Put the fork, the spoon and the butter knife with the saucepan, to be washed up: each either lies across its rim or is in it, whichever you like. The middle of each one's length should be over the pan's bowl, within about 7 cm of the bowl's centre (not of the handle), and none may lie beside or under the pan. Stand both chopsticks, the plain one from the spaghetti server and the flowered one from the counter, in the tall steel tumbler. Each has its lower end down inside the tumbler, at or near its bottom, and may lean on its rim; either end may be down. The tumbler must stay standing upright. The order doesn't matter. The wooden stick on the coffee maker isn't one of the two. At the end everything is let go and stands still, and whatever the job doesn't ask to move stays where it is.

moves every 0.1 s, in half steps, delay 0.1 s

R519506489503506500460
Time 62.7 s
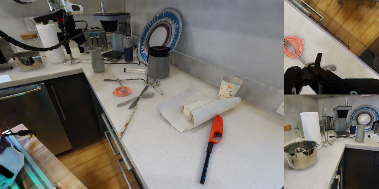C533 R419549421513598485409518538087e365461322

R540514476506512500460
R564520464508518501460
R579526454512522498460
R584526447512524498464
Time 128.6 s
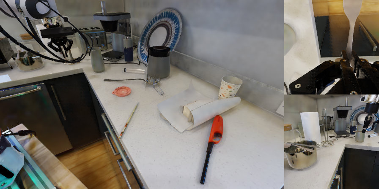C533 R383562458496598519410505457011e367462333

R419480553
R418482554
R418484554498498504490
R415484557
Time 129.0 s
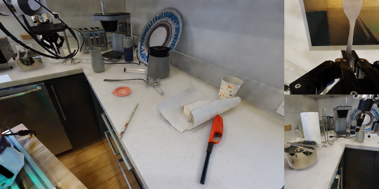C533 R368558463497598521410506457011e366462335

R416484559
R416486559
R414486560495498504490
R413486561495498504490
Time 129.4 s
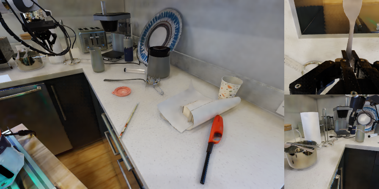C533 R357556468497598521410506456011e366463338

R413488561495498504490
R413488564497498505490
R411490565497498505490
R413490564494498505490
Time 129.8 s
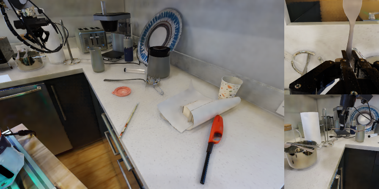C533 R344553473496598520411506455011e366464345

R412492567494498505490
R411494568494498505490
R412496570495498507490
R412500572495498507490
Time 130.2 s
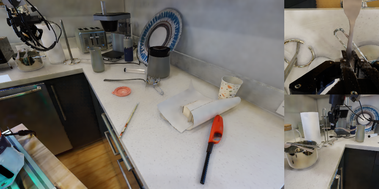C533 R331551479496598520412506453011e366467352

R413502574494498505490
R413504574494498505490
R413510577494498505490
R414516581495498507490
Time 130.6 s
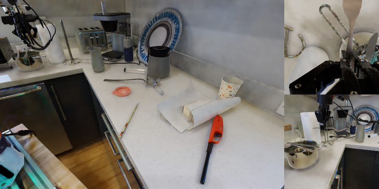C533 R317550487495598519413505452011e365473364

R415520583494498505490
R421530586492498506490
R425540590492498506490
R432546590494500505490
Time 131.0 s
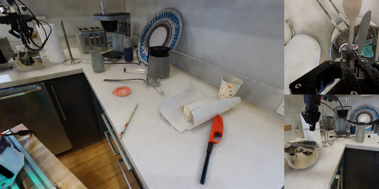C533 R305552495494598517413503450011e361481374

R454540573494500505490
R465548564495500504490
R476550555
R482548547
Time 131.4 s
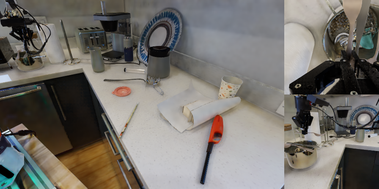C533 R299557503492598516414502450011e357490383

R489548536
R494546526
R497542521
R500534518
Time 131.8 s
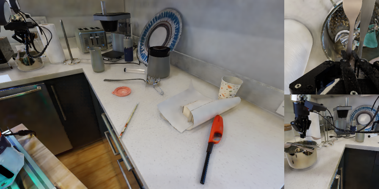C533 R298563505492599515414501449011e356494386

R499530517
R497530518
R497532518
R497536518
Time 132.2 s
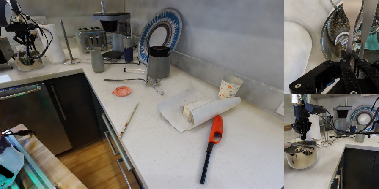C533 R298564505492599514414501449011e356495387

R497536518
R499532517
R499528517
R500522516
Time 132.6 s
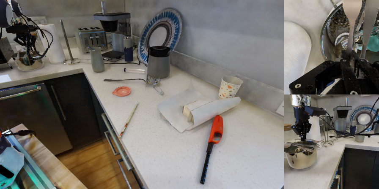C533 R297567505492599514414501449011e356496388

R499520514
R499520514
R499520514
R499518511
